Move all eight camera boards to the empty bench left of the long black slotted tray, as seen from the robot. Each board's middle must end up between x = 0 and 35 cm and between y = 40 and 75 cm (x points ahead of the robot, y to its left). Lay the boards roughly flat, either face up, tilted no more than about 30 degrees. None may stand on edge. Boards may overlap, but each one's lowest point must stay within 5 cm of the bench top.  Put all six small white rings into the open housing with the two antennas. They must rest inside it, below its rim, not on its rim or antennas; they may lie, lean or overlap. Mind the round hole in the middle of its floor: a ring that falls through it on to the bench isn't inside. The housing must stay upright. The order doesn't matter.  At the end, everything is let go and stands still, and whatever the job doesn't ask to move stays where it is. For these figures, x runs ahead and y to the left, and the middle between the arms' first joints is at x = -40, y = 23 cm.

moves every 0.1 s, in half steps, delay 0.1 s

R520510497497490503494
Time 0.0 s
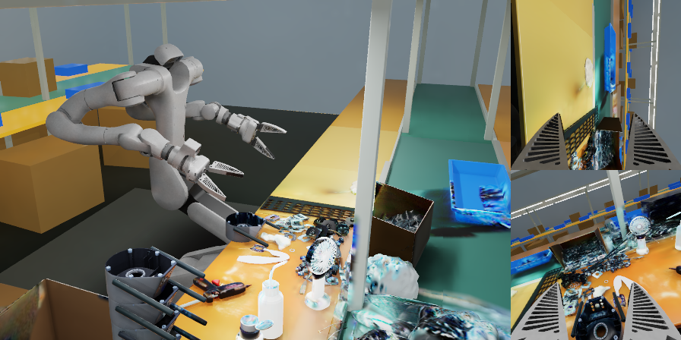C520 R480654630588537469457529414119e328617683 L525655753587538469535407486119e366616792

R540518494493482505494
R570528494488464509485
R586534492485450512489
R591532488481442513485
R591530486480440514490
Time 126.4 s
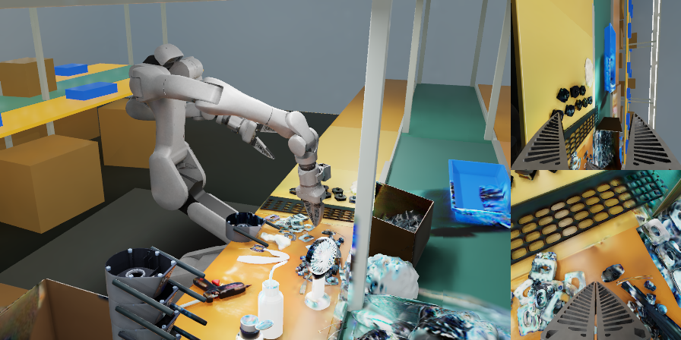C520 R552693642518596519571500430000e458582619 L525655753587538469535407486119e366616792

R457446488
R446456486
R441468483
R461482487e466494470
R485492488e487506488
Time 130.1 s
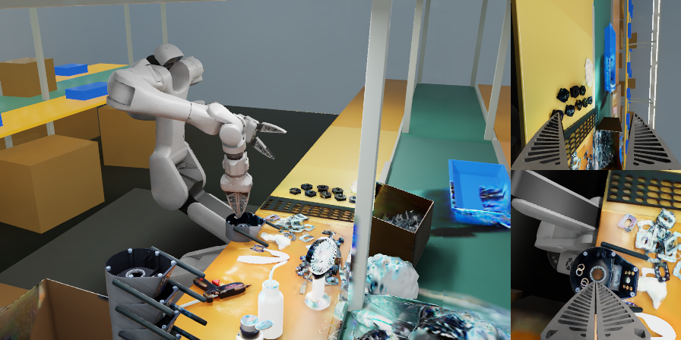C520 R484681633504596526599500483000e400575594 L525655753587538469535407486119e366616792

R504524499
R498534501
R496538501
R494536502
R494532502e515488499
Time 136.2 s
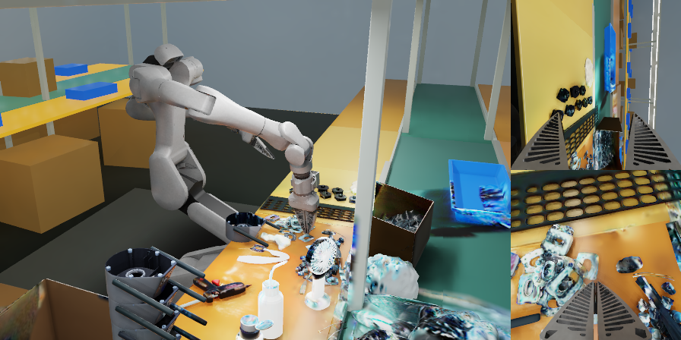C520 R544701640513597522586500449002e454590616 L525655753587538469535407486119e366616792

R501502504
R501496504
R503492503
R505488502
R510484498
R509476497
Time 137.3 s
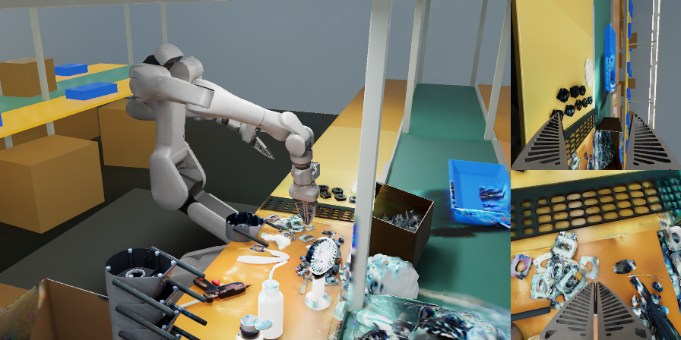C520 R543690641513596523587500450001e452583613 L525655753587538469535407486119e366616792

R450458491
R445470490
R466484493e468496478
R492492495e489506493
hold
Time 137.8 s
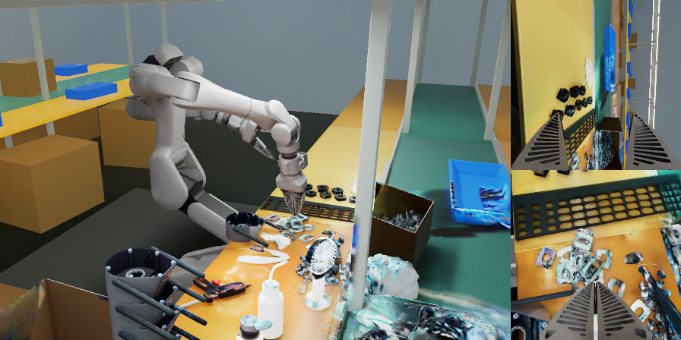C520 R533683640514596523586500450001e443577605 L525655753587538469535407486119e366616792

R497502499
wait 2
R480490497499502503498
R460480495499504503498
R433474492495512504499
R413474489493518505499
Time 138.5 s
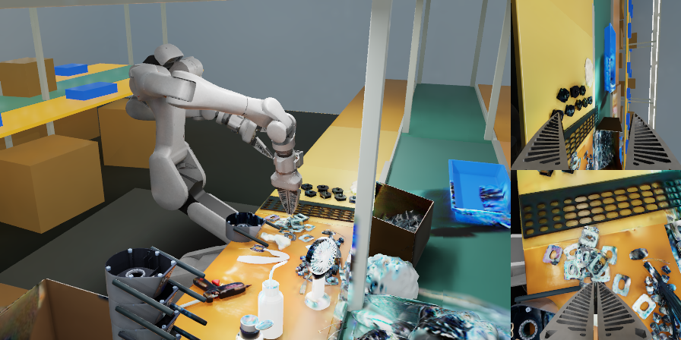C520 R525681639512597521584501446001e438576603 L525655753587538469535407486119e366616792

R393480486490524508499
R381486484488530509499
R379490485488530509499e439514478
R379496483488528509498
R388512486490520508498
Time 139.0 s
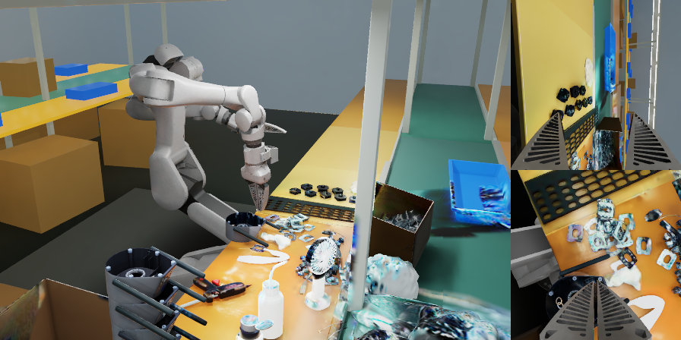C520 R496678636509599509569500427001e424575597 L525655753587538469535407486119e366616792

R406516488494512507498
R436514494499506503498
R458514496
R478510497e480488497
R493504498e496482499
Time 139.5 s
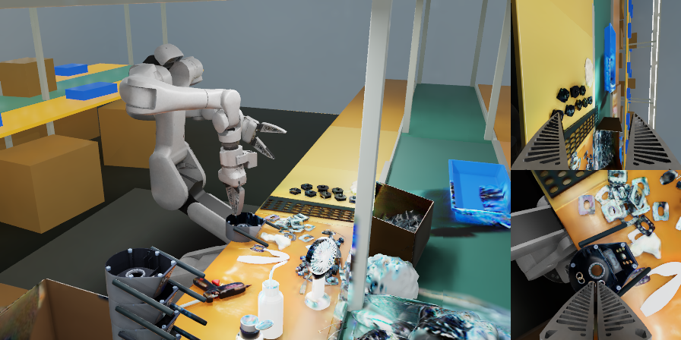C520 R478683635504600506564502424001e414579594 L525655753587538469535407486119e366616792

R522486501
R511494502
R505500502
R505500502
R504500501
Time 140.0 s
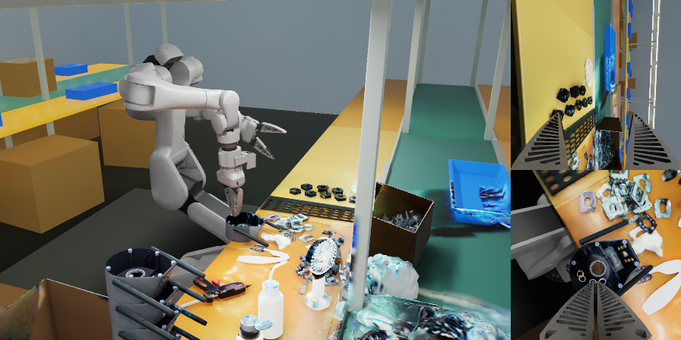C520 R480681634507600506565500424001e413577594 L525655753587538469535407486119e366616792

hold
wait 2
R498508513
R498516524
R496532518
R496542506e509496501
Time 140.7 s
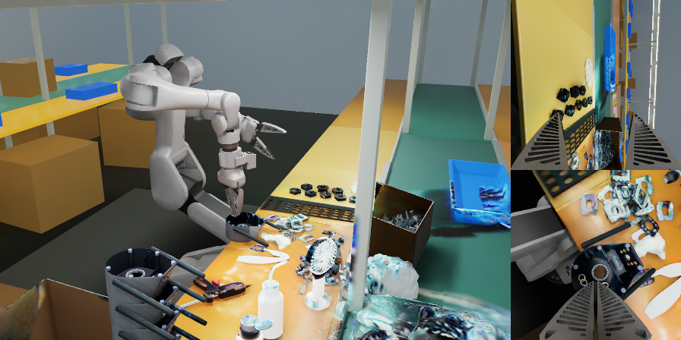C520 R481684637507600506565500424001e415577595 L525655753587538469535407486119e366616792

R494544502e507494502
R515526499
R508516497499500498512
R498508501500500500512
R498502501500500500510
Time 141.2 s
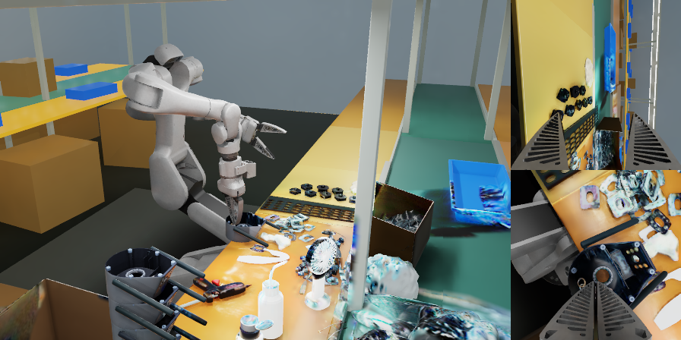C520 R481691637507600506564500423009e416577595 L525655753587538469535407486119e366616792

hold
hold
hold
hold
hold
hold
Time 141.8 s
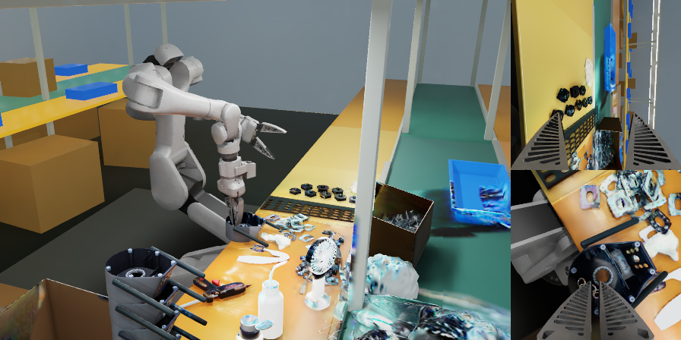C520 R480691638507600506564500423011e416577595 L525655753587538469535407486119e366616792

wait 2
R500488500
R500478500
R501460497
R503446497e502462499
R503434497498500501513e501452502
R512424498497500499513
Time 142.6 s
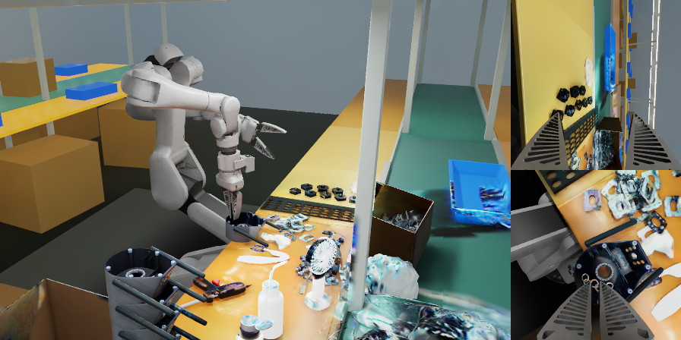C520 R479682638506600507564501423017e415572595 L525655753587538469535407486119e366616792

R509424495497498499540
R505424496499498498540
R503440497499500498540e492456503
R503456497499500498533e495454504
R512470498499500496520
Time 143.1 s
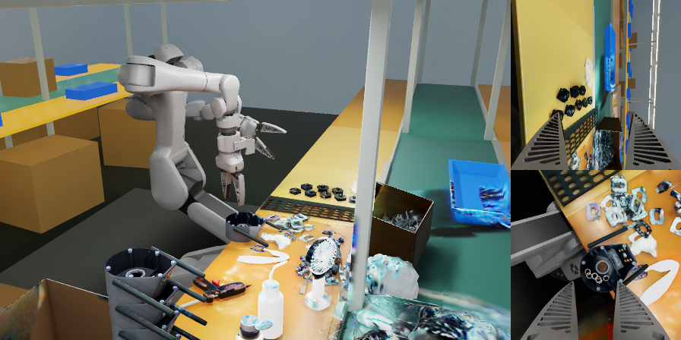C520 R479667638506600506564501423083e414564595 L525655753587538469535407486119e366616792

R510486498499500498507
R503496501
R502498499
hold
hold
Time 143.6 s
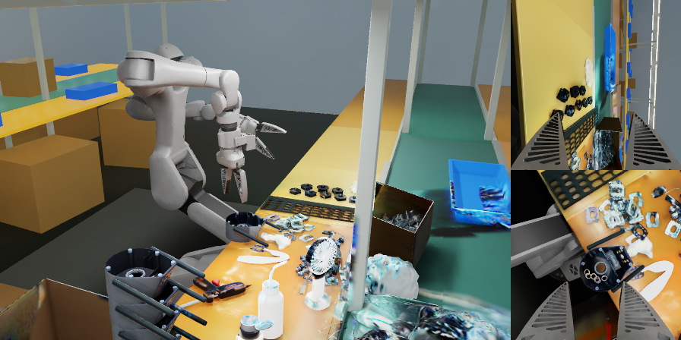C520 R480666638506600506564500423089e414561596 L525655753587538469535407486119e366616792

hold
hold
hold
hold
hold
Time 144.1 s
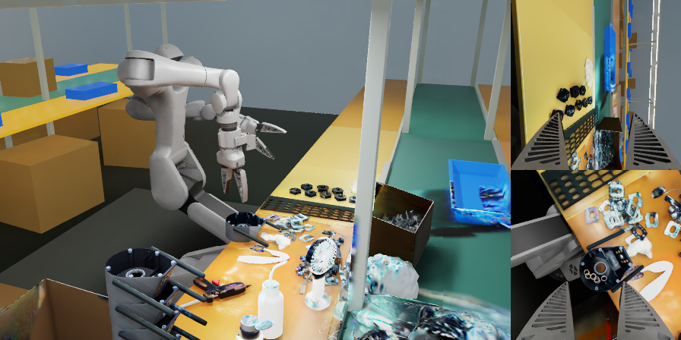C520 R480666638507600506564500423089e414561596 L525655753587538469535407486119e366616792

hold
hold
hold
hold
hold
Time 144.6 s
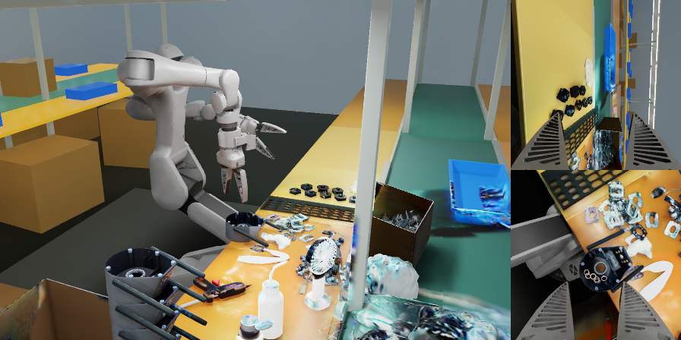C520 R480666638507600506564500423089e414561596 L525655753587538469535407486119e366616792

done
